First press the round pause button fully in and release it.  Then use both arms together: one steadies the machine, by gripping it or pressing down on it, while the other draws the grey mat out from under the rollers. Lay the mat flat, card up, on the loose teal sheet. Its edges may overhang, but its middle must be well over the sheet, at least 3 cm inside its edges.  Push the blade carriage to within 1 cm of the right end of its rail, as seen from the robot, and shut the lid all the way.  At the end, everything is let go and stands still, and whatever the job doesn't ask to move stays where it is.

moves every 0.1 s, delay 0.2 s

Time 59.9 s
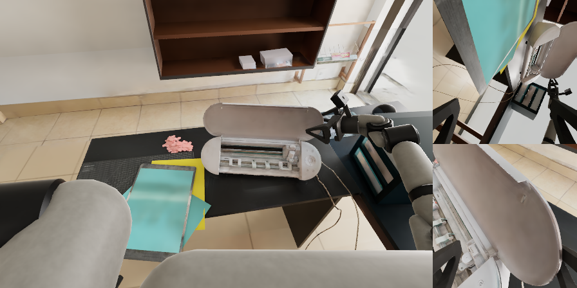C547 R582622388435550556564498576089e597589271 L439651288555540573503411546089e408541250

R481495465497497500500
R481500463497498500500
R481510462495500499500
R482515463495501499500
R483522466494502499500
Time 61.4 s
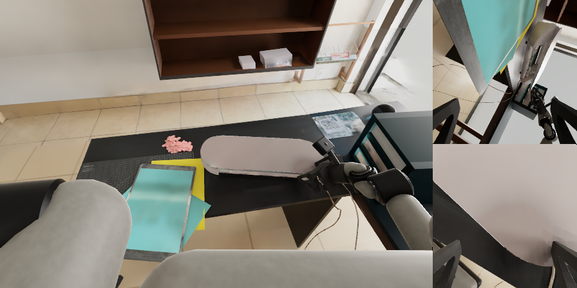C547 R574647355459572556580500559089e596599242 L439651288555540573503411546089e408541250

R492510507499502501500
R492508505499502501500
R492507505
R493506505499500501500
R493506505499500501500
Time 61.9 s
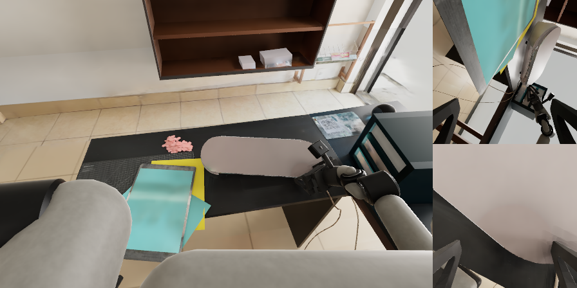C547 R575652357463574557583499555089e594600244 L439651288555540573503411546089e408541250

R492504505
R492503505
R492504505499500502500
R493504505
R490503503
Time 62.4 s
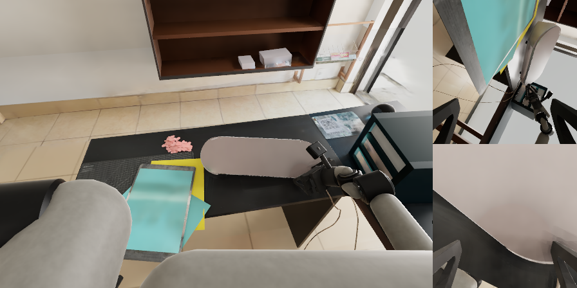C547 R575654358464575556584499555088e593601245 L439651288555540573503411546089e408541250

R500500500500500500500
R500500500500500500500
R498499499
R496498500
R492500500
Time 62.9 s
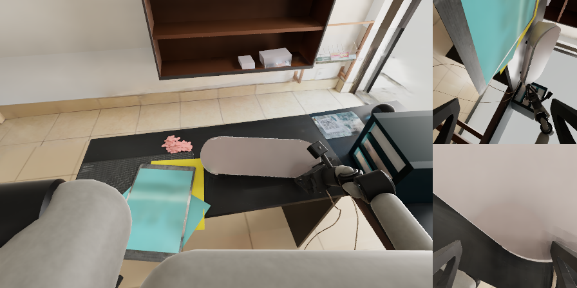C547 R577654359466575557585498553088e594601246 L439651288555540573503411546089e408541250

R492500500
R493500500
R493495497
R494489495
R496482487
R499479481
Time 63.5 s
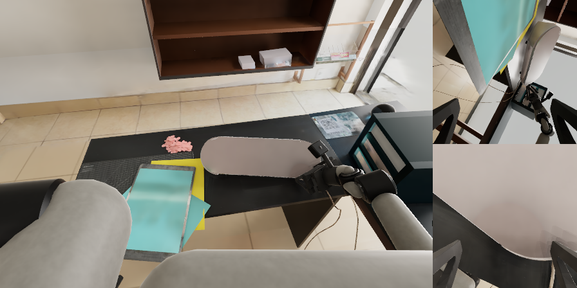C547 R576652358466575557584497554088e594600243 L439651288555540573503411546089e408541250

R498481475
R498484472
R498485471
R498484473
R497488478
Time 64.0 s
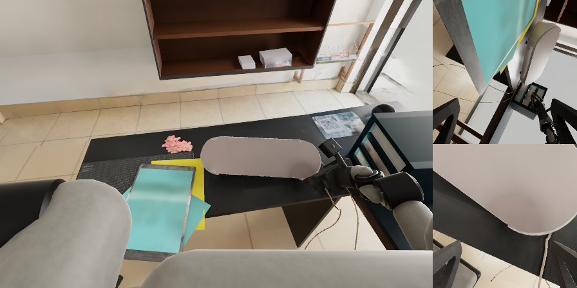C547 R579640348467574558585496553088e596599234 L439651288555540573503411546089e408541250

R496493484
R495498491e504496494
R496500496e505496498
R498500499
R498500499
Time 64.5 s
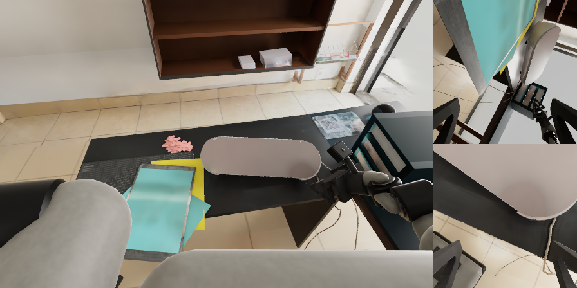C547 R578636341466575557584497554088e597598228 L439651288555540573503411546089e408541250

R497500499
R497500499
R498500500
hold
hold
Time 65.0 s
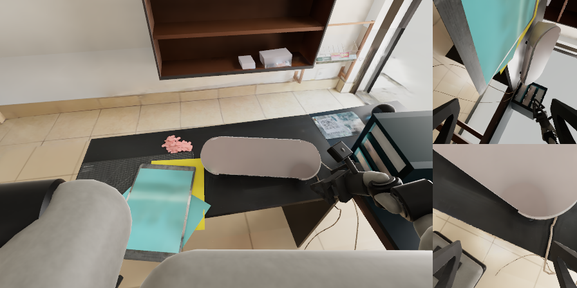C547 R578636341466575557584498554088e597597228 L439651288555540573503411546089e408541250

hold
hold
hold
hold
hold
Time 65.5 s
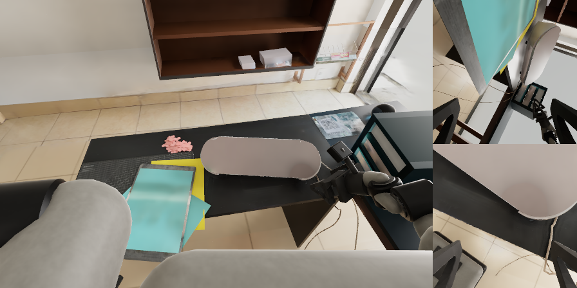C547 R578636341466575557584498554088e597597228 L439651288555540573503411546089e408541250

hold
hold
hold
hold
hold
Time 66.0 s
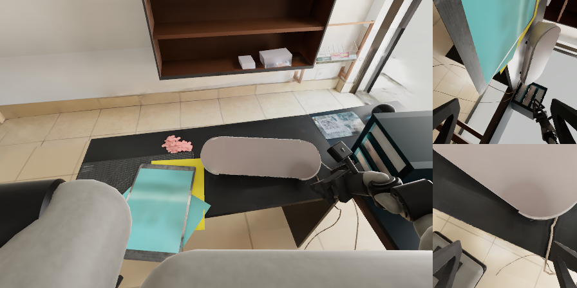C547 R578636341466575557584498554088e597597228 L439651288555540573503411546089e408541250

done
